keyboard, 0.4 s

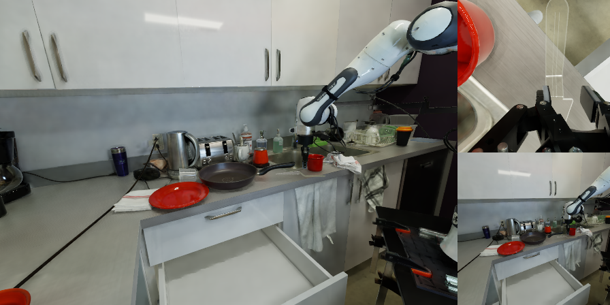R 381 311 917, 1 100 -1, -35 -1 -94, 39. Camera 375, -1 23 97, 100 6 0

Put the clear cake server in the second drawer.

> f24 x1
